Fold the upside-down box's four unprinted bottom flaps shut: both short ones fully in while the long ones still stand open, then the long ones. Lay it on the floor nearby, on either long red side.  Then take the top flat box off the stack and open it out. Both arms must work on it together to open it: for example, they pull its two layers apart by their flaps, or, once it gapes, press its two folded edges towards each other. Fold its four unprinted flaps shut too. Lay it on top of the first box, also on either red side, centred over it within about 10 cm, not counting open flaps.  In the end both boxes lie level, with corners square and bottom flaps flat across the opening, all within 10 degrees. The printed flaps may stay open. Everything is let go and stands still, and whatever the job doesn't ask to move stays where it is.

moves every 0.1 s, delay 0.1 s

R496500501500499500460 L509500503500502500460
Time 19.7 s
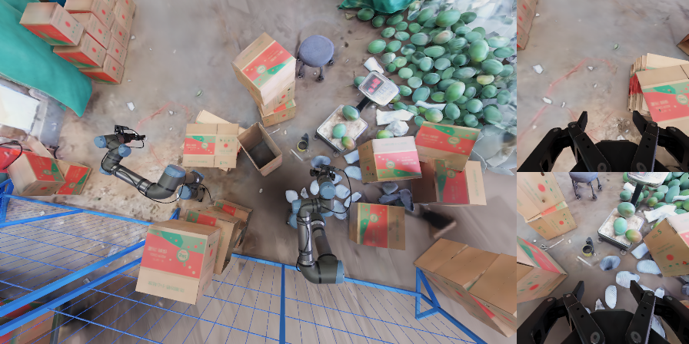C579 R571802296513586549597499477088 L233806375510588547598501479087

R493499502499497500460 L518499506501505499460
R490499503499496500460 L540498512501511498460
R490498504499496500460 L555496517502515497460
R484499506499495500460 L569496520502518497460
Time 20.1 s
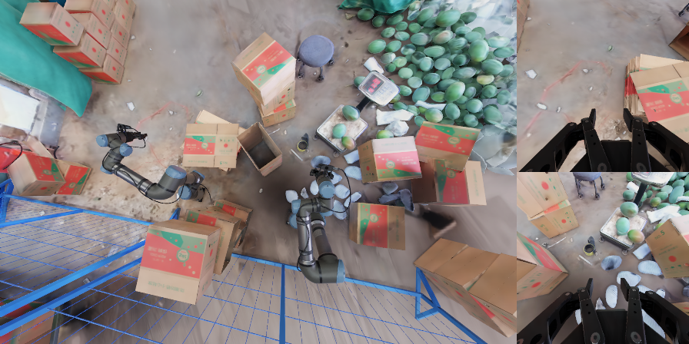C579 R568802297511587548598499480052 L242806378515587547596499471052

R478498507499493500460 L570495520502519497460
R473498508498491500463 L572495518502520497462
R472497508498490500478 L572494517502520497477
R471497508498489500493 L572494515503520496492
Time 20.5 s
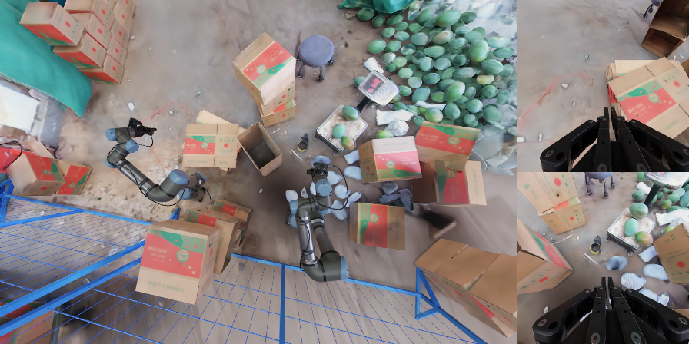C579 R560802299507588547599499489004 L268805385530585544586496448004

R469497507498489500500 L573492515503520496500
R468498507498489500500 L572493513503521496500
R468498507497490500500 L573493512502521496500
R468498506498490500500 L573492509502521496500
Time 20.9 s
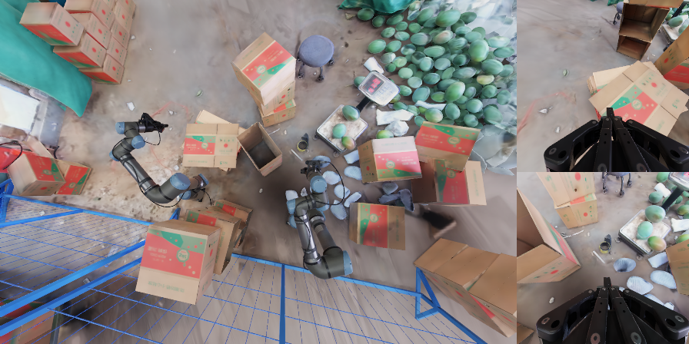C579 R549801302500589545600498502000 L294802390545582537569494428000

R468498506498490500500 L573492508502521495500
R467499505498489500500 L573491507503522495500
R468499505497489500500 L573492507502522495500
R467499504497489500500 L573491505502522495500
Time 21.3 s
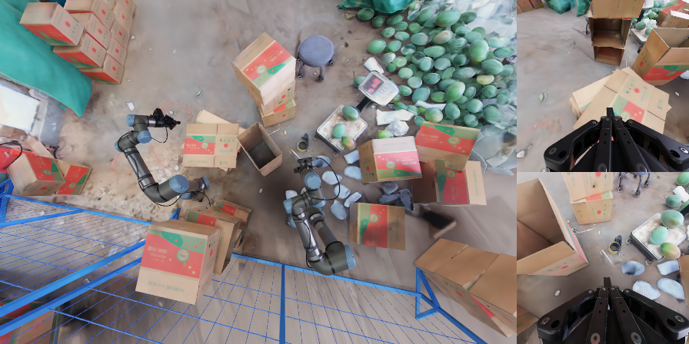C579 R538801304495590542599499515000 L321800393558578525547493412000

R468499504498490500500 L573492504502521495500
R467499504498490499500 L573492503502521494500
R468499504498491499500 L574493502502521494500
R467499504498491499500 L573494501501521494500
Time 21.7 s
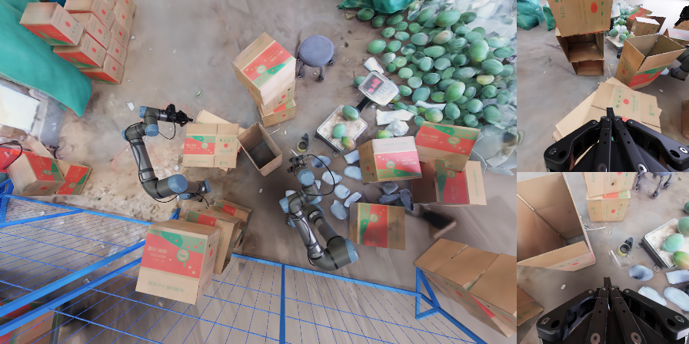C579 R526801305490592539596499528000 L348797394568573509521493402000

R468500504499491500500 L573496500501520494500
R467500503499490500500 L573497499501519494500
R467500503498491500500 L574498498501519494500
R467500503498491500500 L573499496501519494500
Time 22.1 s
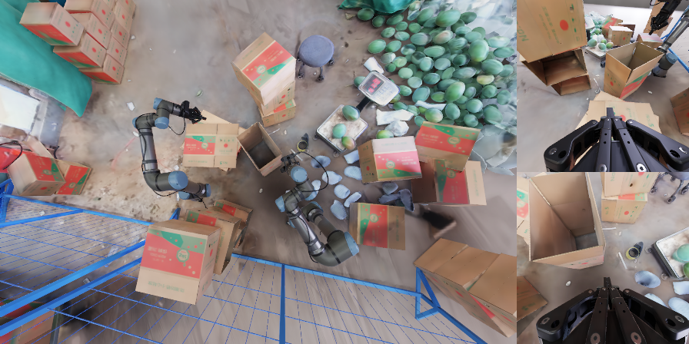C579 R514801306486592535592499539000 L374795394574567492495494400000

R468501502498492499500 L573501495501519494500
R470501502499492499500 L572503493501518494500
R470500502499493499500 L573505492500517494500
R472501502499493500500 L572507490500516494500
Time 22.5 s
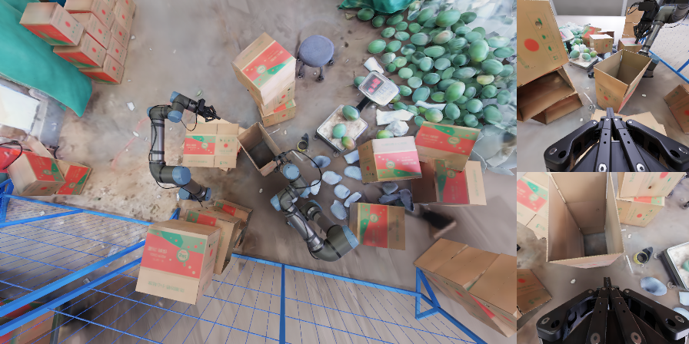C579 R503802307484593532588499548000 L401796392575562475472496404000

R472500501499493500500 L571509488500516494500
R479500501499495500500 L568510486500515494500
R484500501499496500500 L567511486499515494500
R489500501 L551509489499511496500
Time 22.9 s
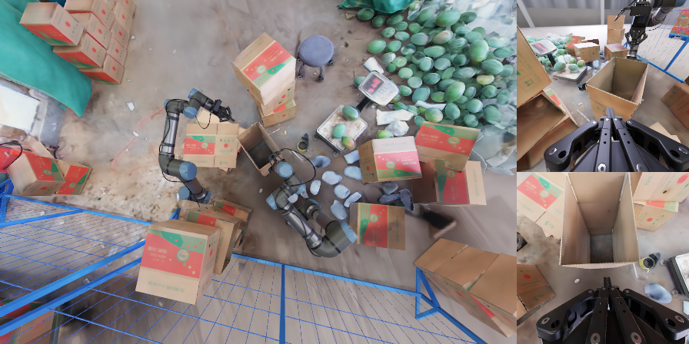C579 R494802308481594529584500555000 L427799387573556460453498412000

R489500500500497500500 L536507492500508497500
R493499500 L515503496500503499500
R496499501 L507501498
R499500501
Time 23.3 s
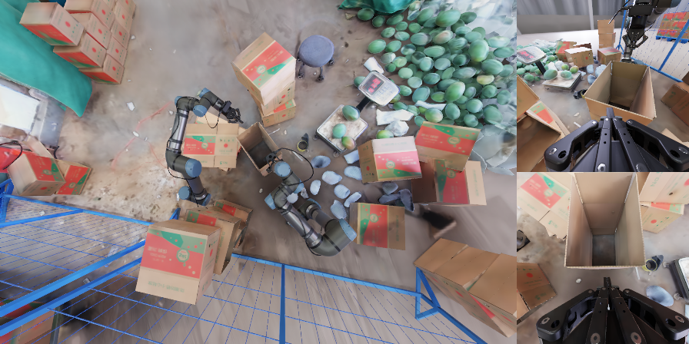C579 R491802307481594528582500557000 L439802384571553453445500416000

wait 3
R500507500 L501508498
R500515501 L502516496
R497530505 L507531489
R495539509 L512538483
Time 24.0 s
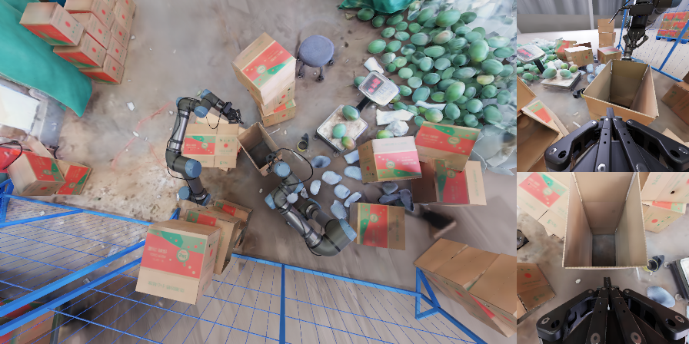C579 R490806308481594528582500557000 L439806384571553453445499416000

R485532523 L520531470
R477519534 L526516462
R473513540 L527510459
R475517537 L525515462
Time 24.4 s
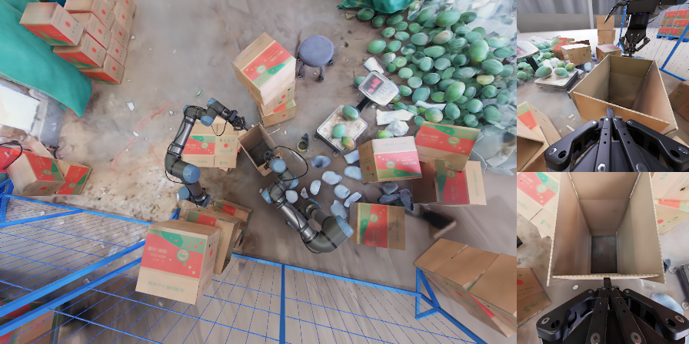C579 R484816317481594528582500557000 L447816373571553453445499416000

R480524529 L520522470
R483528524 L517527475
R490531515 L511530484
R493532511 L507529488
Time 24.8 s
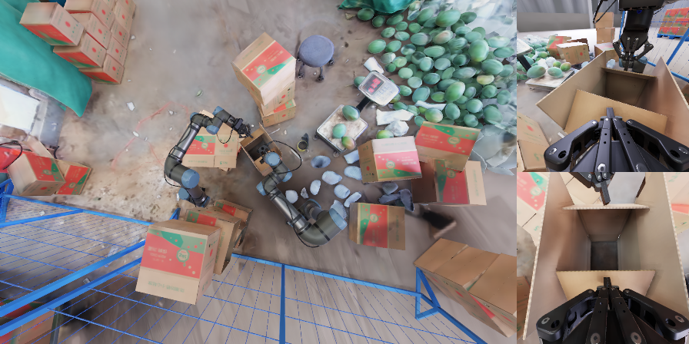C579 R477824327481594528582500557000 L454825363571553453445499416000

R498527505 L503524495
R499523503 L501521498
R501513500 L500512500
R501507500 L500506500
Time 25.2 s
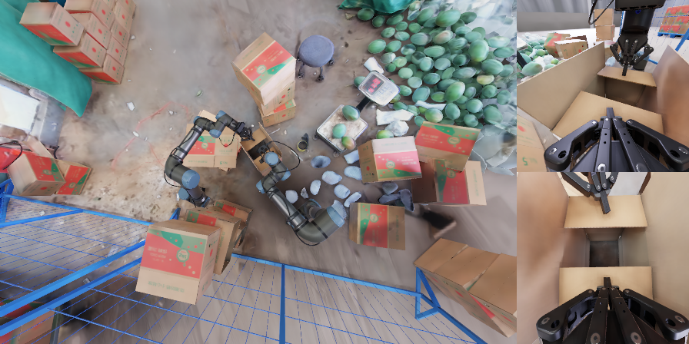C579 R476833329481594528582500557000 L455833361571553453445500416000

hold
hold
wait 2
R500490500 L500490500
R500481499 L500480500
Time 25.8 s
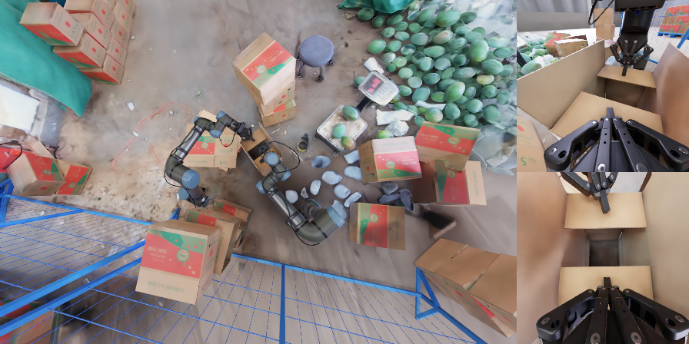C579 R476834329481594528582500557000 L455834361571553453445499416000

R501456499 L499456501
R501440498 L498439501
R504429501 L494429500
R508433502 L491432497
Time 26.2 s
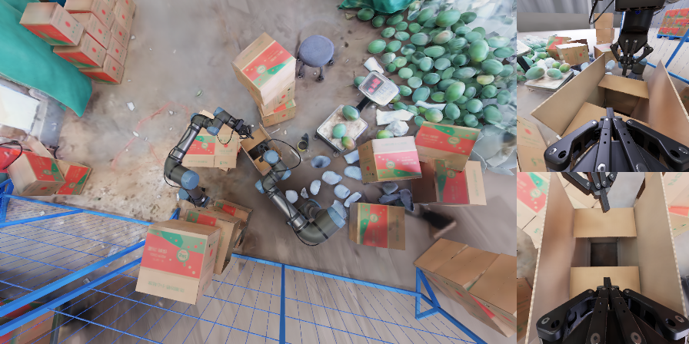C579 R476818329481594528582500557000 L455818361571553453445499416000

R528455514 L471455486
R545477524 L454475475
R561495534 L438493466
R564497535 L436495464
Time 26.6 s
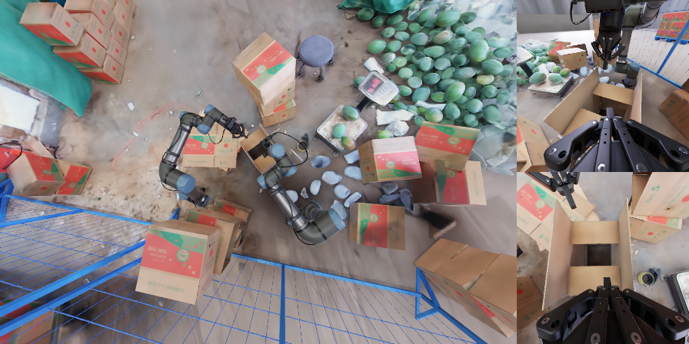C579 R488804335481594528582500557000 L443804355571553453445499416000

R553514529 L447513471
R540529522 L460528478
R505535502 L494534498
R482528487 L518526513
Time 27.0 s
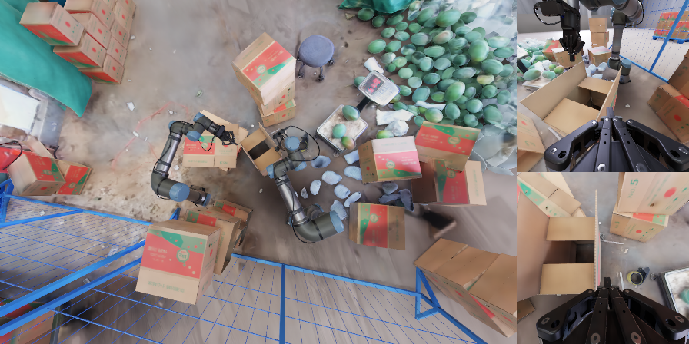C579 R505810344481594528582500557000 L426809346571553453445499416000

R460520473 L539519527
R459514471 L541515529
R464519475 L535519525
R473526481 L527526518
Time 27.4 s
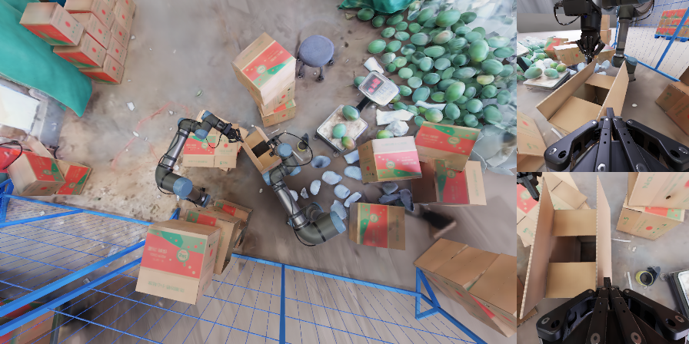C579 R493817336481594528582500557000 L438817354571553453445500416000

R483533488 L517533511
R487534491 L513535508
R494528495 L506529504
R497521498 L503522502
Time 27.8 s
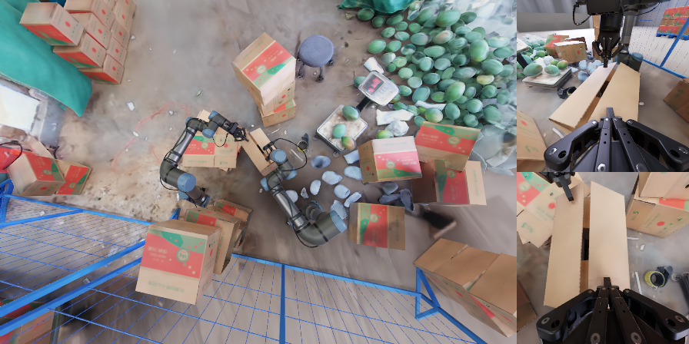C579 R487829331481594528582500557000 L444828359571553454445500416000

R499510500 L500511500
R499505500 L500505500
hold
hold
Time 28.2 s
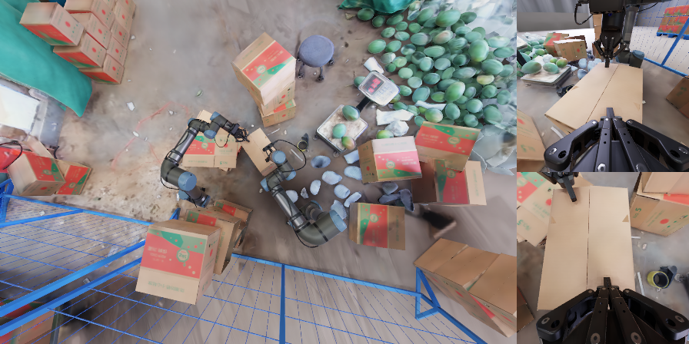C579 R486833331481594528582500557000 L445833359571553453445500416000

hold
hold
R501492498498500502540 L501492503502501501500
R503485496496500505540 L501485506503502502500
R507474491491500512540 L503475516506506506500
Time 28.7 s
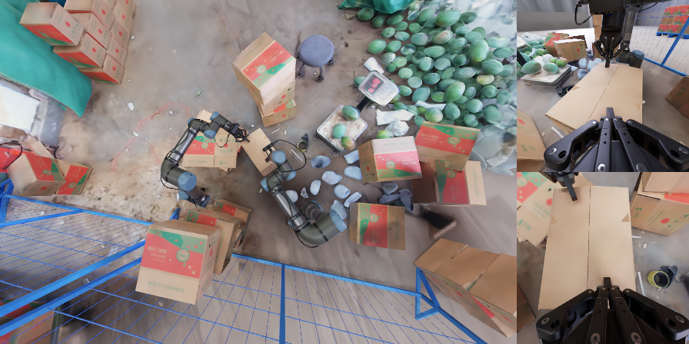C579 R486832330479594527582502557007 L445831359570554454445500417000

R509469487488500517540 L503471523508508509500
R512477483485500522540 L505480530512511512500
R512491482484500523540 L504494531513512512500
R514501481482500524537 L505504533513513513500
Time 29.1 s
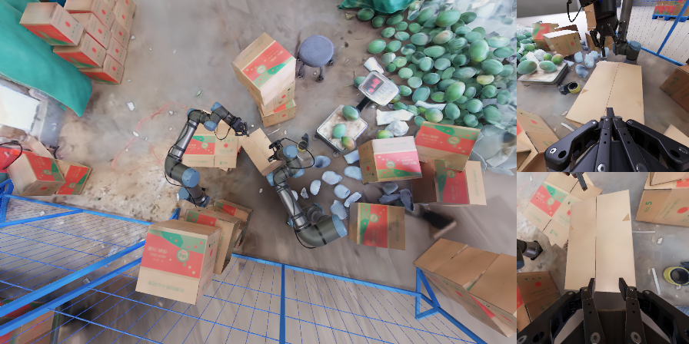C579 R490823325459590512579528555056 L446823368558567454436502423000

R514501481482500524525 L505503533512512513500
R514501481482500524513 L505503533512512513500
R514501481483500524500 L505504533512512513500
R512506483484500522500 L505508530512511512500
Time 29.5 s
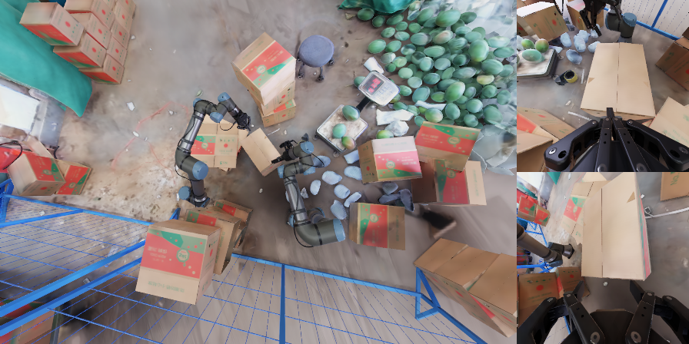C579 R494824318433574493565562544087 L448824380539582458424502435000

R512511485485500521500 L505513527511510511500
R507533492490500513500 L503534516507506507500
R504550497495500507500 L502551508504504503500
R499565501 L501565499
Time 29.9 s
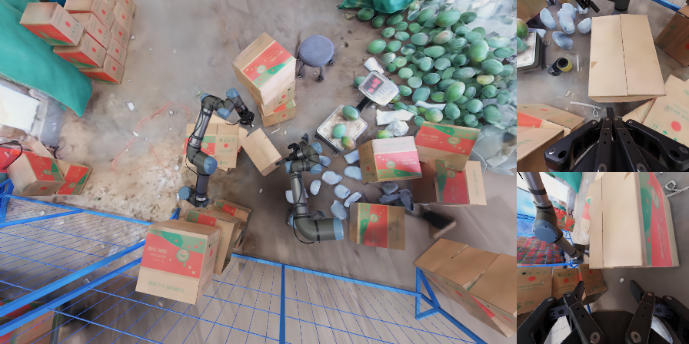C579 R498831314419556483548581533087 L449832389524590465418500443000

R499566502 L502564499
R496556506 L504555494
R494544508 L506542492
R492524510 L508521489
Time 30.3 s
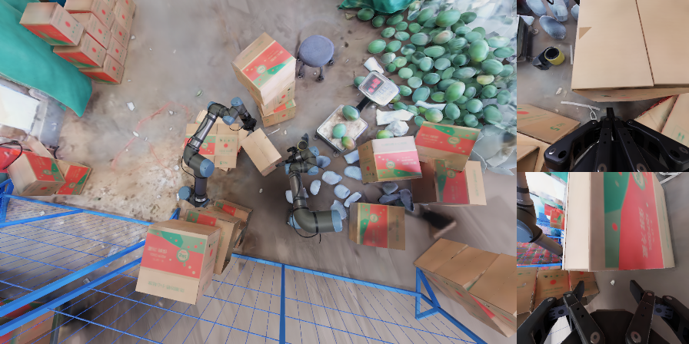C579 R497853315418555482548582532087 L450855388524591465417500444000

R493512510 L507509489
R495502507 L505499493
R498500504 L502498497
L501498500
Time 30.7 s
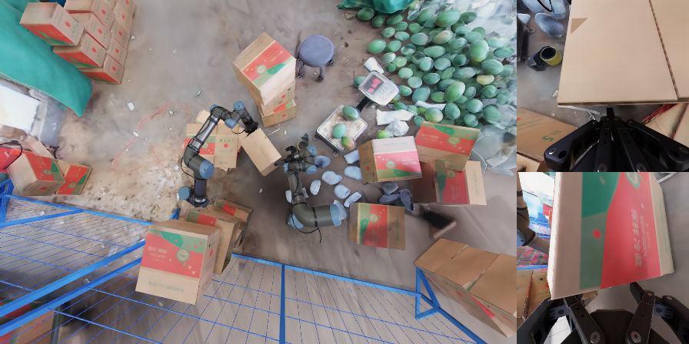C579 R495858318418555482548582532087 L452859384524591465417500444000

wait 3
R499499502 L501498499
R498500504 L502498498
R498500503 L501498498
hold
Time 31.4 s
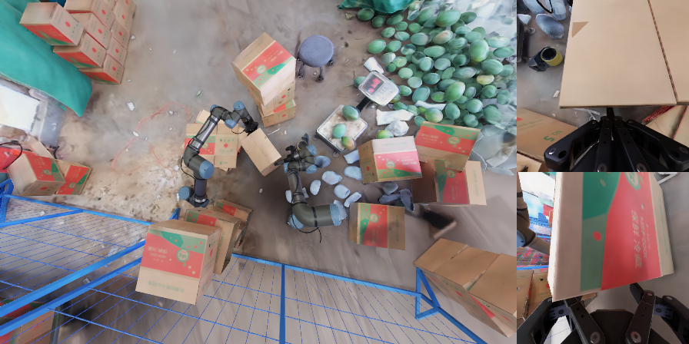C579 R495858319418555482548582532087 L453859384524591465417501444000

hold
hold
hold
L501500499
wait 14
R500488500 L500489498499499500500
R500476500 L500477498
R501470493504497495500 L495471487499497500500
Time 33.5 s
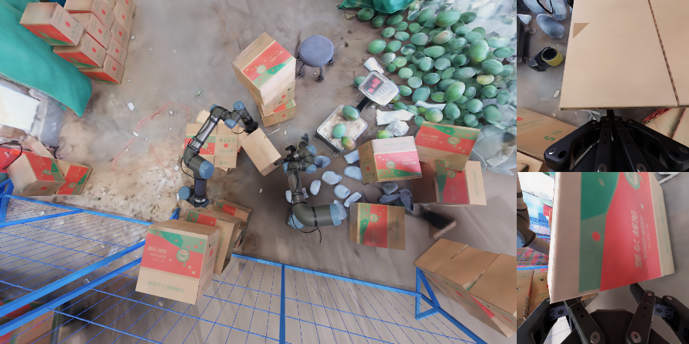C579 R494856319418555482548582532088 L453857384524591465417500444000

R502473486508494490500 L491473476500495500500
R502477480511492485500 L486477466500493500500
R502479479512493485500 L486479465500493500500
R501483479513493485500 L486483464500493500500
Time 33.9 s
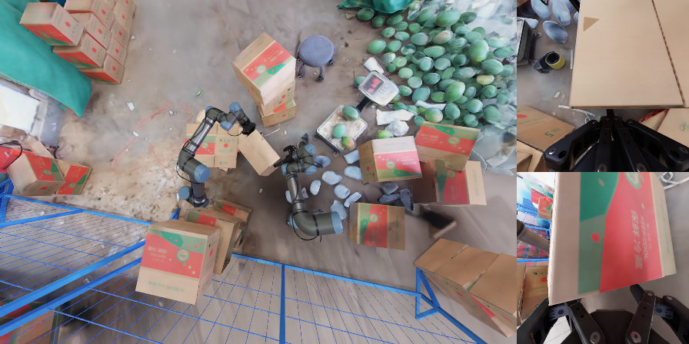C579 R495847314427566482555572543088 L449847376526591467421500438000

R501486479513493485500 L487485464500493500500
R501489481514493485500 L487489465500493500500
R500490481514493486500 L487490466499493500500
R500494482514493487500 L487494467499493500500
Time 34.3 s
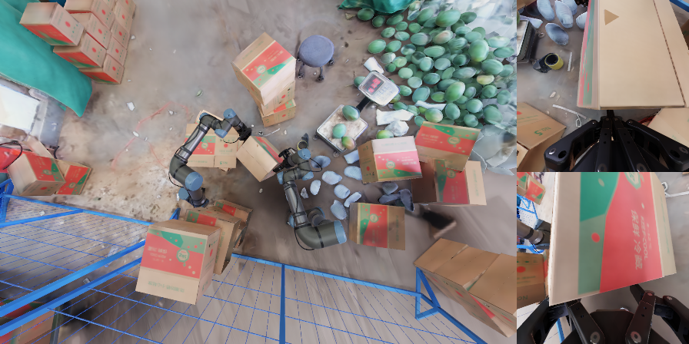C579 R496842306443582489563552558088 L443842364529591470427500431000

R499496483513494487500 L488496469500494500500
R499499488511496490500 L491499476500496500500
R499499492508497493500 L494499483500497500500
R499499497504498497500 L498500491
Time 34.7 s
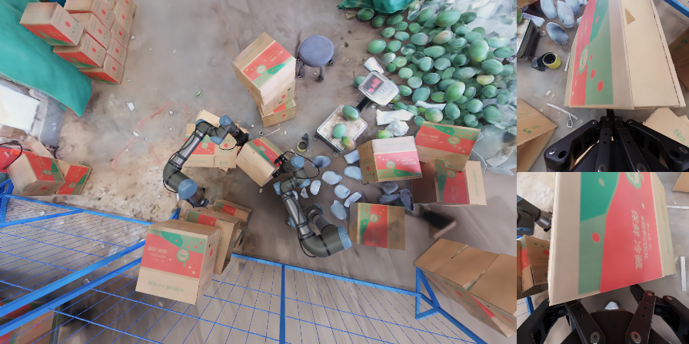C579 R495841301457590498564533569088 L439841354531591472432500426000

L500500495
L502500498
L501500498
L501501499
L501501499
L501500499
L501500498
L501501498
L501501498
L501500499
L502500499
L502500499
L501501498
L501501498
R499500498502499499500 L500502495
R499501496504499497500 L498502491500499499500
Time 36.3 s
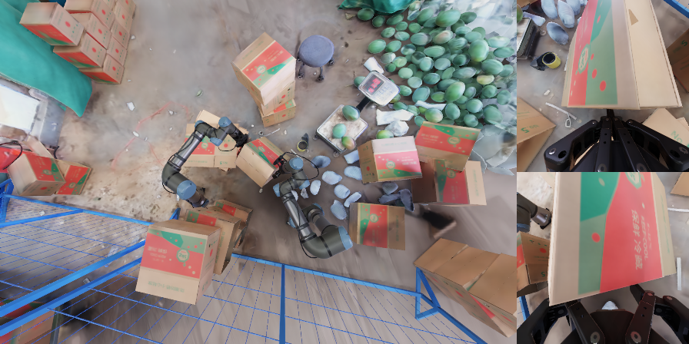C579 R495841300459591500564530571088 L438841353531591472433500426000

R498504491509497493500 L493504482500497499500
R497506488512496490500 L490506475499495499500
R495509486515495488500 L488510471499495500500
R495511486516495488500 L488512471499495500500
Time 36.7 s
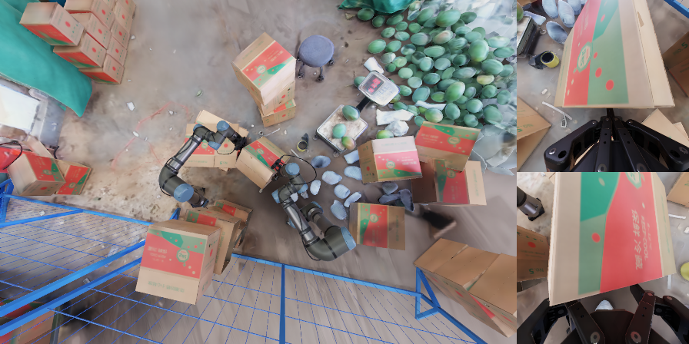C579 R495843297467594508563515576088 L435842347533591473436500423000

R494514487517495488500 L487515471500496500500
R493516487518495488500 L487517472500495500500
R492520488518495488500 L487521474500496500500
R492522488518495488500 L488523475500496500500
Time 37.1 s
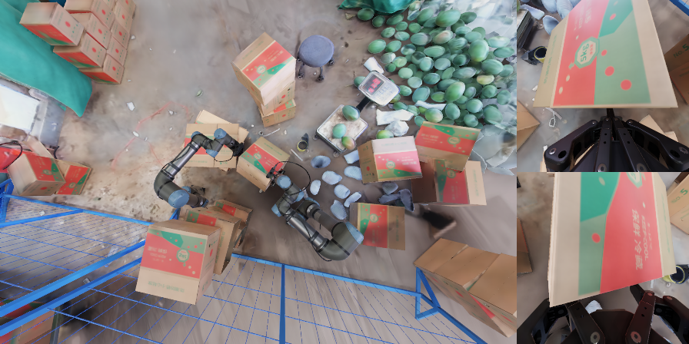C579 R493849291482595527559489580088 L430848337534591476441500419000

R492525490518496489500 L488527477500497499500
R491527490518497489500 L489529478499497499500
R491530492518498489500 L489533481
R491531492518498489500 L489534483499498500500
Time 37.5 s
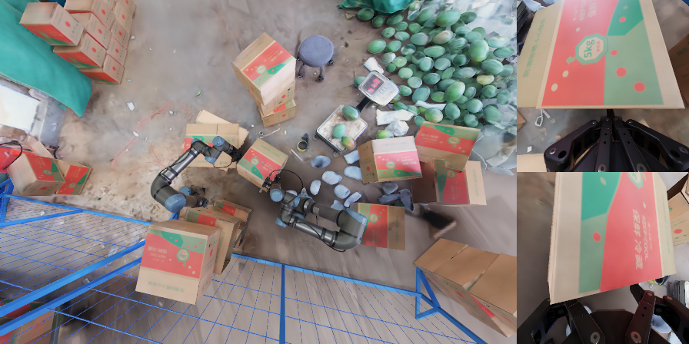C579 R490858287494588547551462577088 L425858329535591477445500417000

R492530495515498491500 L492533487
R493528496513499493500 L493531490
R496523499507500496500 L498525495
R497520500503500499500 L500522496
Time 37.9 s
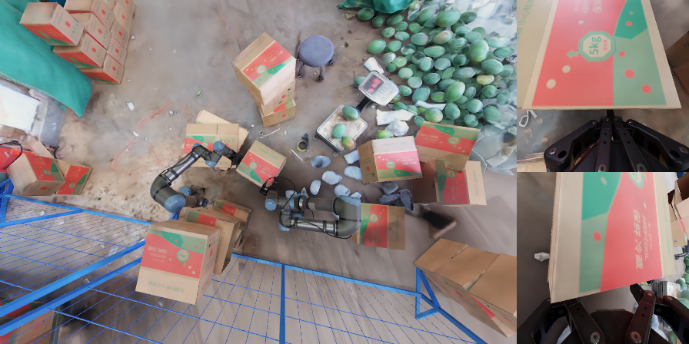C579 R488870285503579561544444570088 L422870326535591478446500416000

R499510501 L502512498
R499504501 L501506497
L501501498
L501501498
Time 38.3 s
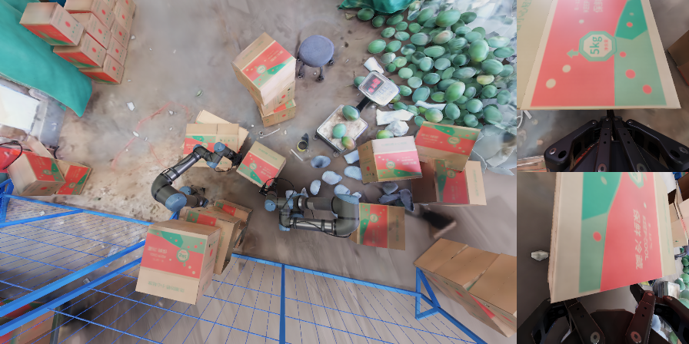C579 R488874285504578562544443569088 L422874325535591478446500416000

L502500498
L502500498
L502500498
L502500498
L501500498
L501501498
L501501498
L502501498
L502500498
R506497496 L494497502499500499536
R512496492 L487494507499500499536
R515471490 L483468510500500500535
R513449492 L486445508500500501523
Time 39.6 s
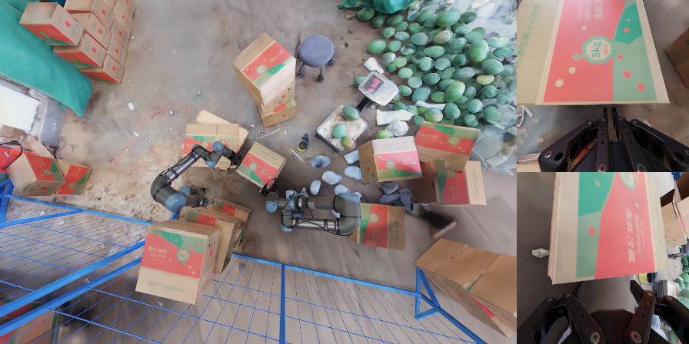C579 R490872283504578562544443569088 L419872327536590477446500416018

R511430495499502501500 L481436512500497501511
R511432498497504501500 L473448517498494501500
R512432505492510504500 L456471527496488501500
R513432510487515506500 L445485534495484501500
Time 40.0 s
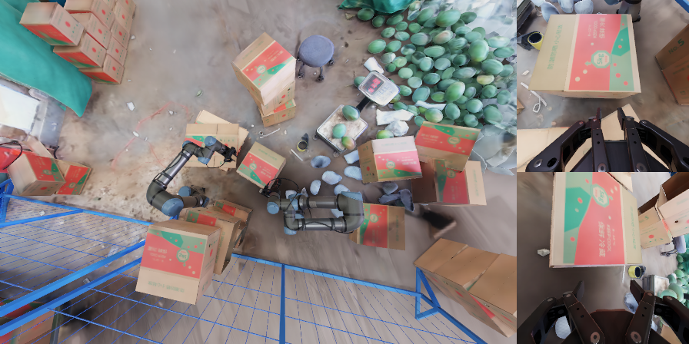C579 R494849282505580560547445569088 L411852332536591478451498413035

R509434516486517508500 L435498538494480501500
R504433519486515509500 L435498538494480502500
R498434523489511511500 L434499538493480502500
R497434524490509512500 L435499538494481502500
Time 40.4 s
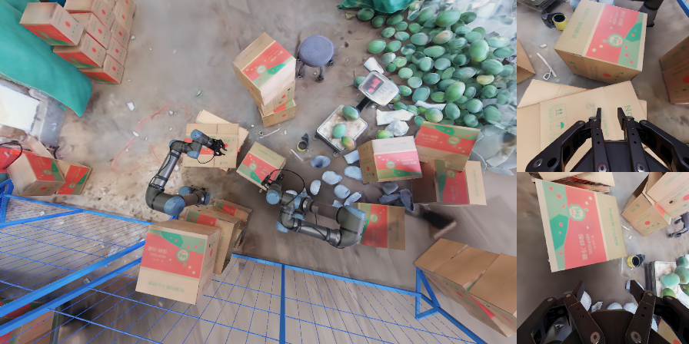C579 R497824287506589545565462566088 L389849345540590480473491404035

R494436526493506512500 L434498539494481502500
R494436528494505513500 L435498538494481502500
R493437529497502513500 L433499532493480501500
R494436530498501513500 L431500525492479500500
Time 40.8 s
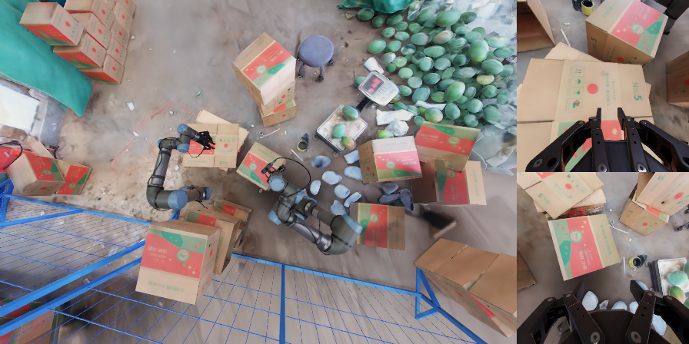C579 R495800297494593536574480564088 L365848359542589483497483401035

R494437530500499512500 L428500513491478499500
R495436531501499513500 L426500506490478498500
R496437531503497513500 L425501502490478497500
R496437532504497513500 L425501502491478497500
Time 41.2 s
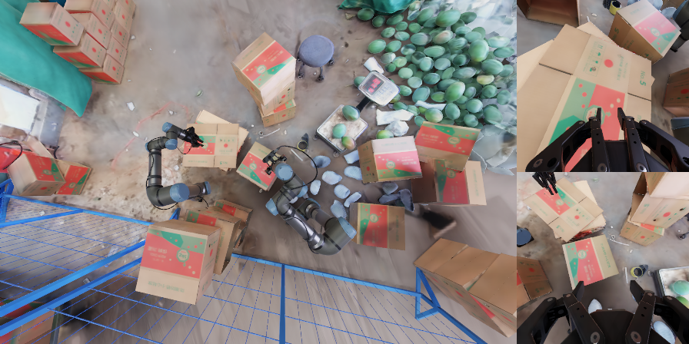C579 R492777308479591536576492564088 L339848364548587486523472407035

R497437532505495512500 L425501497490477497500
R498437531506495511500 L426502493490477496500
R500438531508494510500 L428503484488476493500
R500440530508494510500 L429503479488475492500
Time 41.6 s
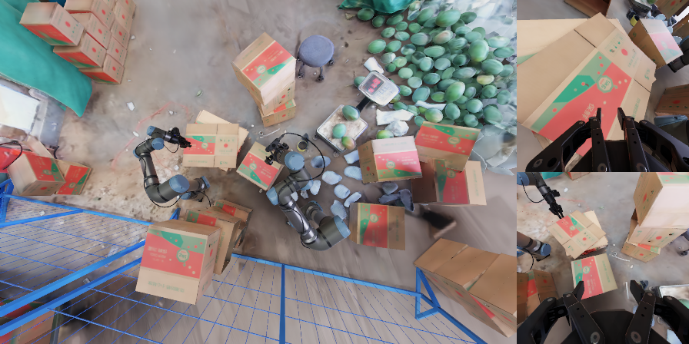C579 R491754319463584540573499569088 L312849363555583490547459422035

R501455523507495508500 L432505472487474489500
R501469516505497505500 L434506468487473488500
R501487507502499502500 L441509462487473484500
R501494503 L445511458486472482500
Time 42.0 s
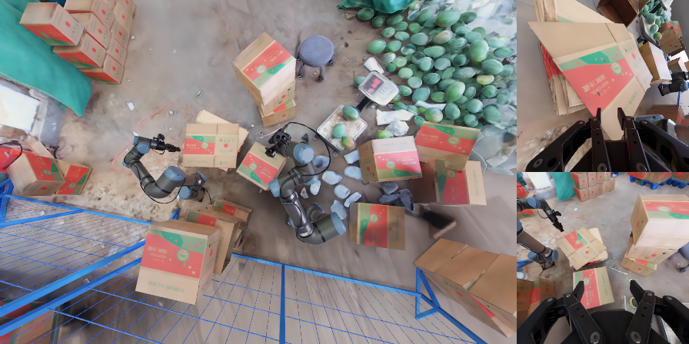C579 R491738327454577544569500573088 L287850353568573498562441448035

L455517452486472476500
L463520450485472472500
L482525451488475467500
L495528455489477464500
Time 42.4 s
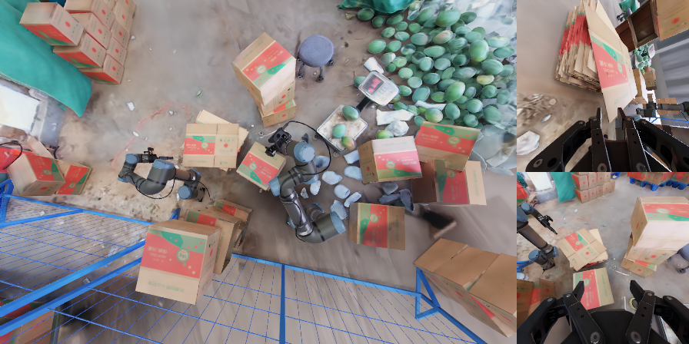C579 R491738328453577544569500573088 L271856336585551515552417482035

L515528462493479463500
L524526468495480463500
L526518479498485472500
L520512486499489479500
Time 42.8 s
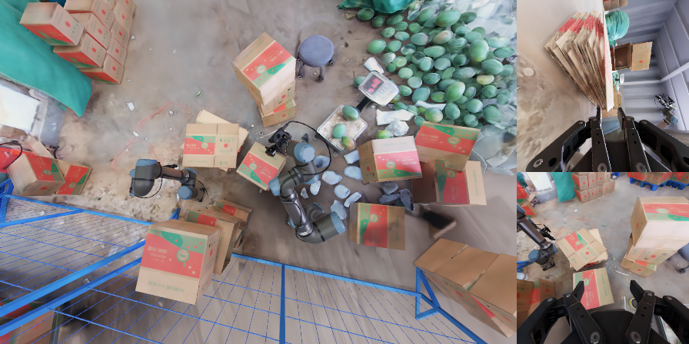C579 R491738327453577544569500573088 L276865323593512536513401499035

L510505494499495491500
L504502497500498496500
hold
hold
